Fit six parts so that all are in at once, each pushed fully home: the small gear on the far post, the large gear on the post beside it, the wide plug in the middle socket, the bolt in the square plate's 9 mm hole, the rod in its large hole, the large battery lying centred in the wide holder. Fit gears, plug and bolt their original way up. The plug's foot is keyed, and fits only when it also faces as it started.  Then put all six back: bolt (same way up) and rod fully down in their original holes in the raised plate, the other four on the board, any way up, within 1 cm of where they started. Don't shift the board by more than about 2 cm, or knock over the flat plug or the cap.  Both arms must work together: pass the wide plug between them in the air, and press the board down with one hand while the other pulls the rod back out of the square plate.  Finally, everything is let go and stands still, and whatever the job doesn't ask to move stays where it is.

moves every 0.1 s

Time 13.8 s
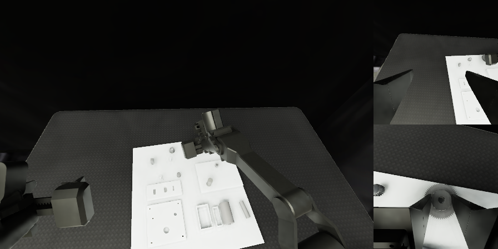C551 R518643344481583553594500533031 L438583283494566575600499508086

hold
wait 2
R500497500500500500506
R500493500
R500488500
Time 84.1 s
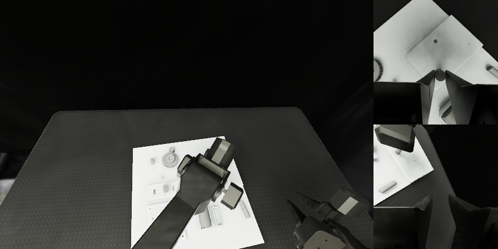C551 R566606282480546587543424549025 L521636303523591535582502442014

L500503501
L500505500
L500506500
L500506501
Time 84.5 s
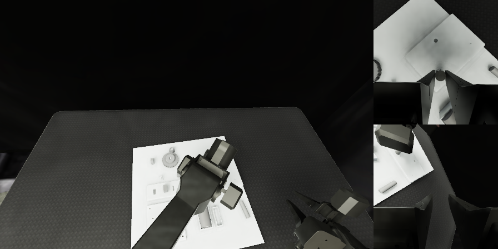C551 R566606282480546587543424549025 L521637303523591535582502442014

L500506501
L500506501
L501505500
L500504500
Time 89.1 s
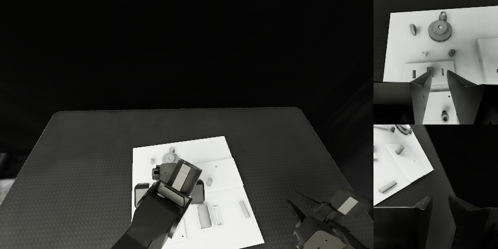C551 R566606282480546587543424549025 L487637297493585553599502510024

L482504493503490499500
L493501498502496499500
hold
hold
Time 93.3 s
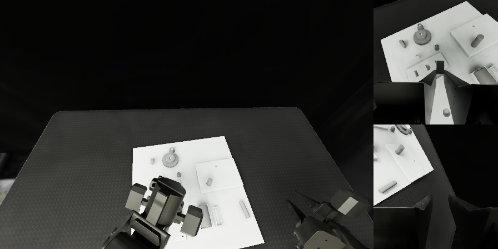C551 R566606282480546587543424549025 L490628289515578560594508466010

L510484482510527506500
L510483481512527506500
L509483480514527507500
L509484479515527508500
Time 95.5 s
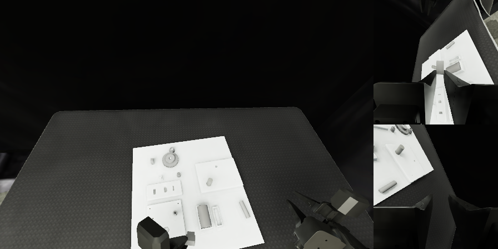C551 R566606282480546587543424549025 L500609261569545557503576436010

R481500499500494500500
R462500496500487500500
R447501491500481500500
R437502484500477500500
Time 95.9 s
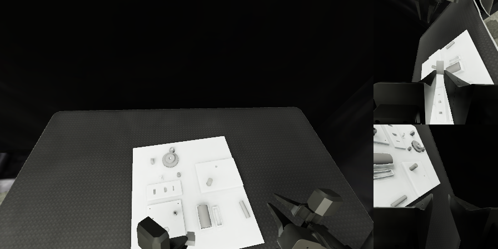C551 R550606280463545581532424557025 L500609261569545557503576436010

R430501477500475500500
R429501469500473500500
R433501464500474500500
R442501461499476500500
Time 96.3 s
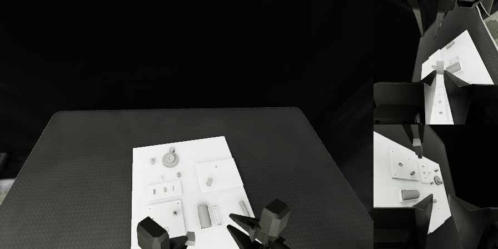C551 R522606267437545563509424564025 L500609261569545557503576436010

R452502462499479500500
R466501470500484500500
R480501480500490500500
R492501492500496500500
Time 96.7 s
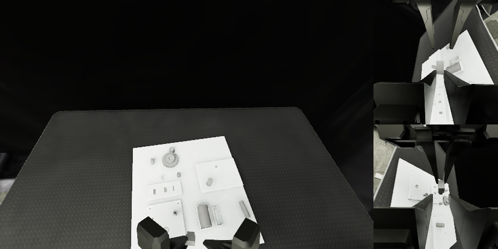C551 R510606257426545549497424565025 L500609261569545557503576436010

R498501498
hold
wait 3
R498501502
R497502503
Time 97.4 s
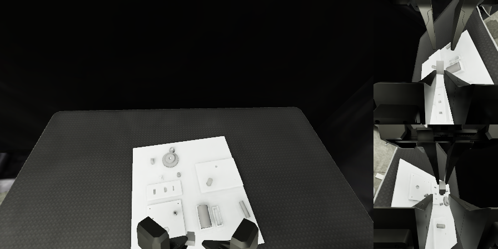C551 R509607257425546549496424565025 L500609261569545557503576436010

R495501503501501501500
R496501503
R496501503
R497501503
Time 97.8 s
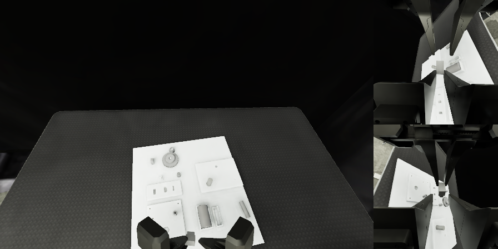C551 R508607258426545550497424565025 L500609261569545557503576436010

R496501503
R496500503501501500500
R497500503
R497501502
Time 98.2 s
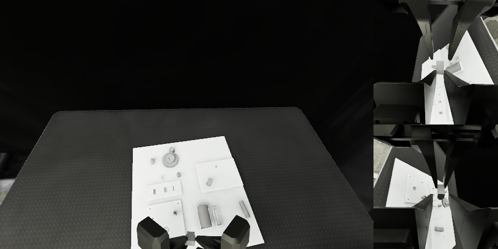C551 R506607259426544551498423564025 L500609261569545557503576436010

R497502503
R497501503
R497501503
R498501502
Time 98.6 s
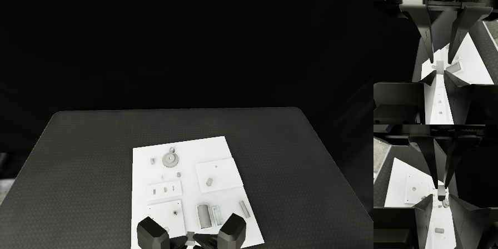C551 R505608260426544551497423564025 L500609261569545557503576436010

hold
hold
R500500500500500501483
R500500500500500500483
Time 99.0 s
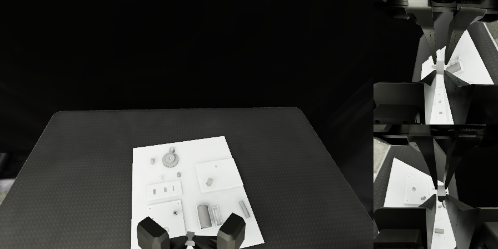C551 R505608260426544551498423564014 L500609261569545557503576436010

R499500500500500500494
hold
hold
hold
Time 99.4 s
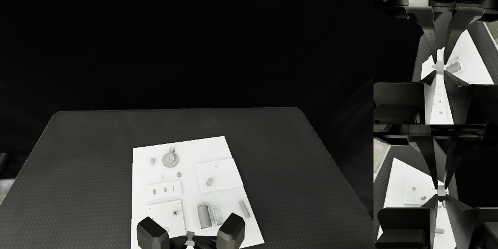C551 R505608260426544551498423564010 L500609261569545557504576436010

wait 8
L500500500500500500516
L500499500500500499516
L500500500500500500509
hold
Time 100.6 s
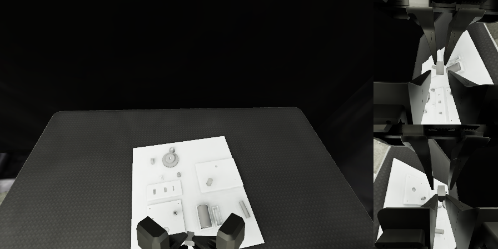C551 R504608260426544551498423564010 L500609261569545557504576435027

hold
hold
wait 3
L497497498
L494496495
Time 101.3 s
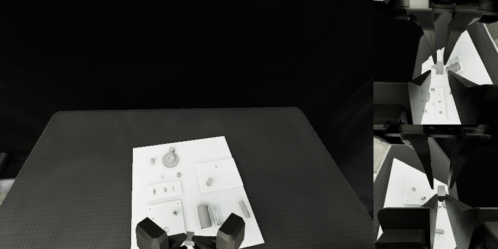C551 R504608260426544551498423564010 L500608261569545557504576435027

L493496494
L494497495
L494498495
L495498495
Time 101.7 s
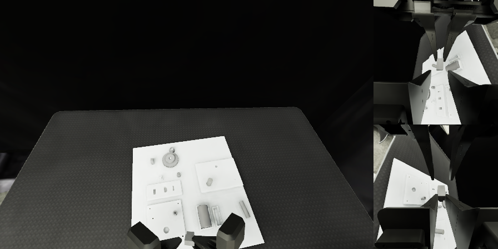C551 R504608260426544551498423564010 L497607259569545557504576435027

L496498496
L496498496
L496498497
L497498497
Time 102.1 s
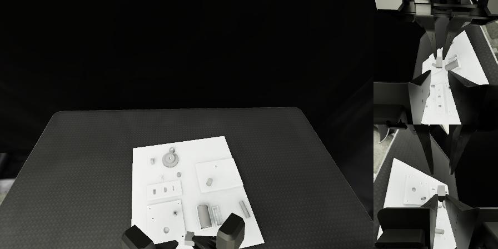C551 R504608260426544551498423564010 L495606257569545557504576435027

L497498497
L497498497
L497498497
L498498496
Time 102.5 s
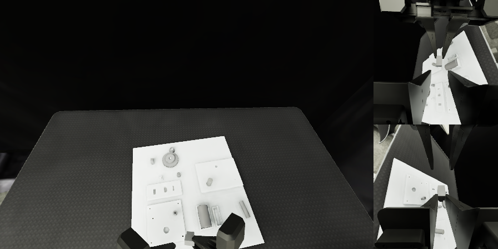C551 R504608260426544551498423564010 L494605256569545557504576435027

L498497497
L497498497
L496498497
L497499497
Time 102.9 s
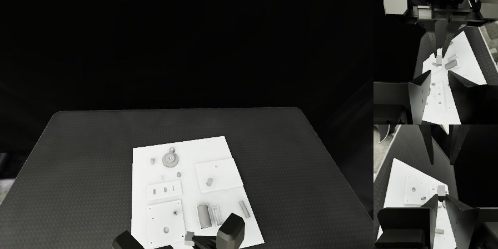C551 R504608260426544551498423564010 L493604255569545557504576435027

L498499498
hold
hold
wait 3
R501500503499501501500
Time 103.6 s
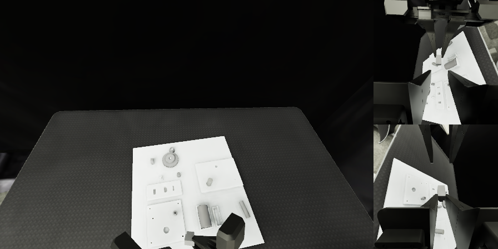C551 R504608261426544551498423564010 L493604255569545557504576435027

R501500511497504502500
R501501522493509503500
R502501534490514506500
R504502544487519508500
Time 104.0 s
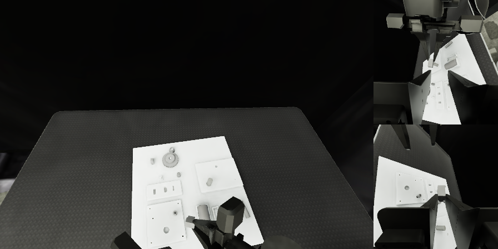C551 R505609271431545556512431571010 L493604255569545557504576435027

R507505552485522510500
R509509558484524512500
R514514563484526513500
R519519566485528515500
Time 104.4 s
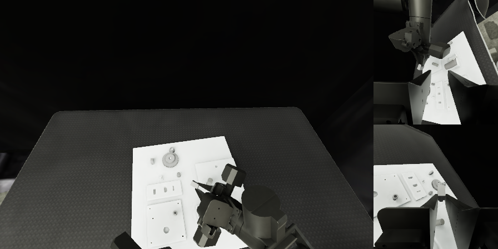C551 R510614294445549568548452573010 L493604255569545557504576435027

R523523567486529516500
R528527566486529517500
R531531561487528517500
R533533555489527516500
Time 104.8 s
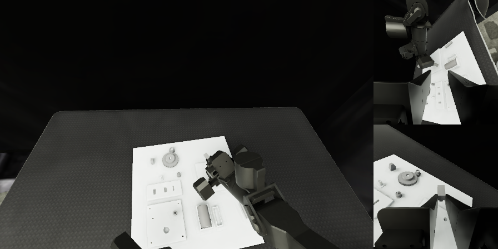C551 R522626319464552577582479552010 L493604255569545557504576435027

R533533548492524515500
R532531540494521513500
R529527531495518511500
R521520522496513509500
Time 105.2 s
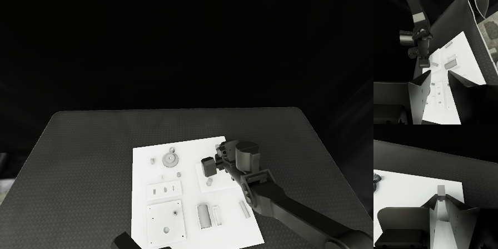C551 R534638334478554581596497527010 L493604255569545557504576435027

R513512513498508505500
R505505506500503502500
R501500502
hold
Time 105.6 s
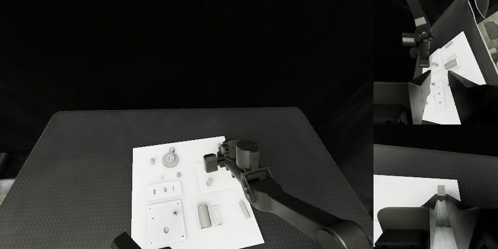C551 R536640336480554582597501523010 L493604255569545557504576435027

hold
hold
R500504500
R500508499500500501500
R501508499
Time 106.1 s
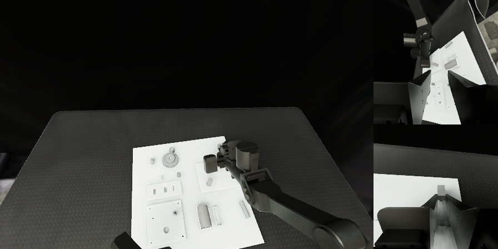C551 R536641336480553582597501523010 L493604255569545557504576435027

R501506499
R500505500
R500504500
hold
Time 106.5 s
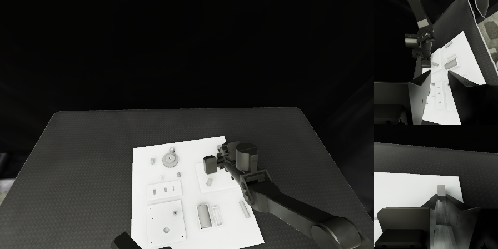C551 R537643336480553582597501523010 L493604255569545557504576435027

R500500499500500500516
R500500499500500500516
R500501499499500500509
hold
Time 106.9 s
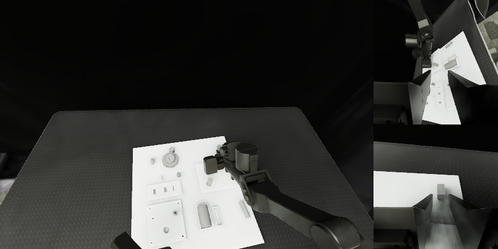C551 R537643336480554582597501523026 L493604255569545557504576435027

R500493500
R500487500
R500484500
R500489500
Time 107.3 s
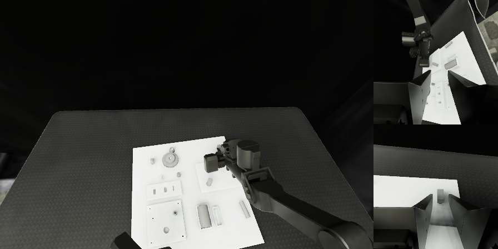C551 R537639336480554582597501523026 L493604255569545557504576435027

R500490500500500500519
R500490499500500500519
R500493499500500500509
hold
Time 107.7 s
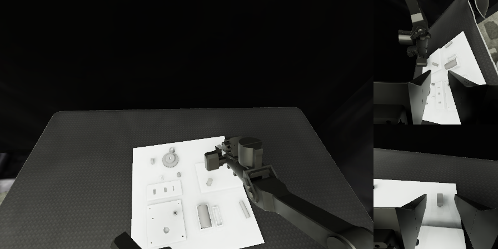C551 R537636336480554582597501523045 L493604255569545557504576435027

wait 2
L497500502500498500500
L487500509500494500500
L473500518500488500500
L459501525500483500500
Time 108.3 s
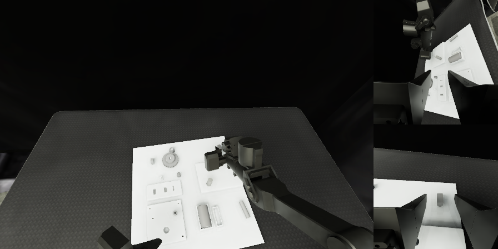C551 R537636336480554582597501523045 L485604260562545564511576436027

L449500527500479500500
L442501525500477500500
L437500521500476500500
L436501516499476500500
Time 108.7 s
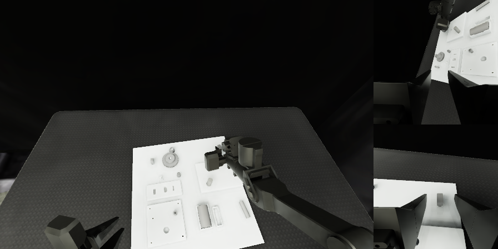C551 R537636336480554582597501523045 L461604269538545581531576443027

L439500510500477500500
L448500505500481500500
L459500501500485500500
L475500500500491500500
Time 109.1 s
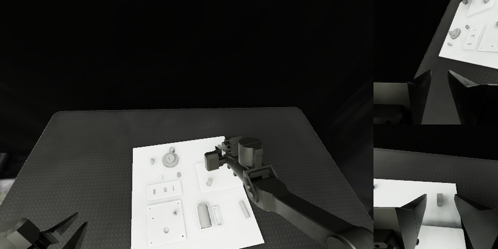C551 R537636336480554582597501523045 L442604271517545588544576452027

L491500500500496500500
hold
hold
hold
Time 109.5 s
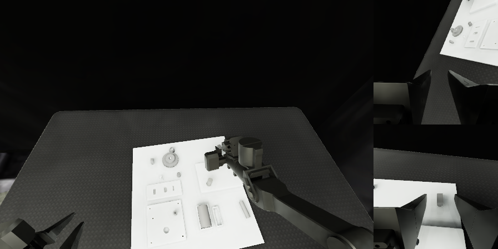C551 R537636336480554582597501523045 L441604271516545588545576453027

hold
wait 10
R500496500
R500492500
R500494500
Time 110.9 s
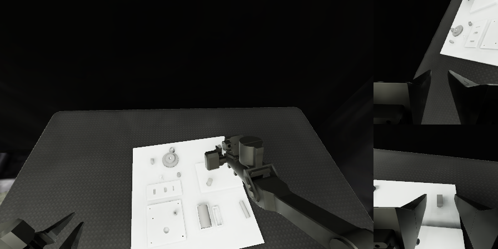C551 R537635336480554582597501523045 L441604271516545588545576453027

hold
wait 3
R498501501
R491501503498499499500
R479501505496496499500
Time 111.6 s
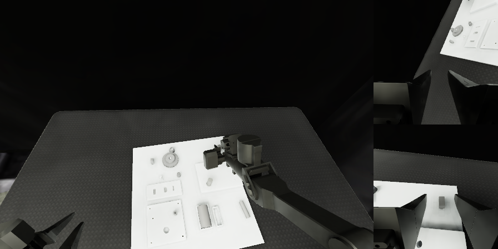C551 R535634336480554581597501524045 L441604271516545588545576453027

R469502505493494498500
R462503505492493497500
R455503502491492496500
R452503499490491496500
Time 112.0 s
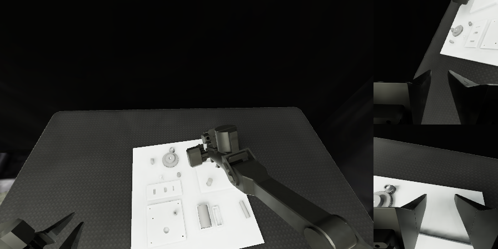C551 R518635338474565571594501534045 L441604271516545588545576453027

R450503494489491496500
R450502490490491495500
R453501486490491495500
R457501484491491495500
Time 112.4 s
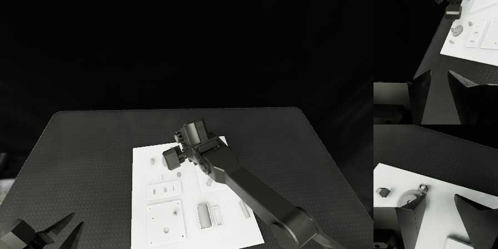C551 R499636334470576557589501546045 L441604271516545588545576453027

R463501483492492495500
R470501484493494496500
R478500486495495497500
R487501491497497498500
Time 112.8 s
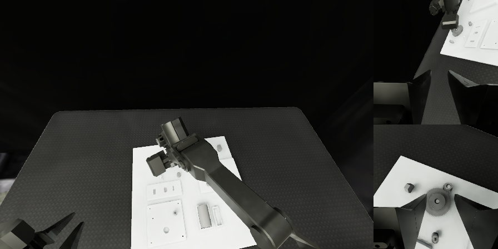C551 R488636329470582549585500552045 L441604271516545588545576453027

R496502497
hold
hold
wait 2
R499506500
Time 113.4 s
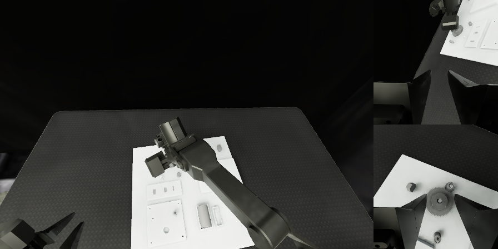C551 R487637328470583548585500553045 L441604271516545588545576453027

R499511500
R499515500
R499514499
R500512500
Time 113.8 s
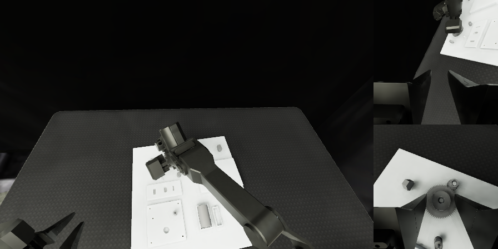C551 R487642328470583547585500553045 L441604271516545588545576453027

R500506500
R500502500
R500500500500499500481
R500499501500499500481
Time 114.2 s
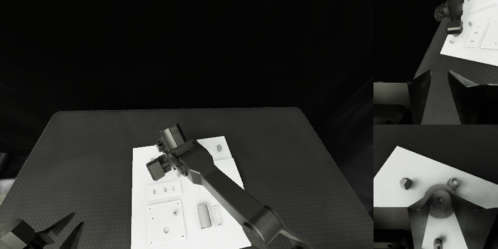C551 R487643328470583548585500553032 L441604271516545588545576453027

R499500500500500501494
R499500500500500501495
R500499500500500500495
R500500500500500500495
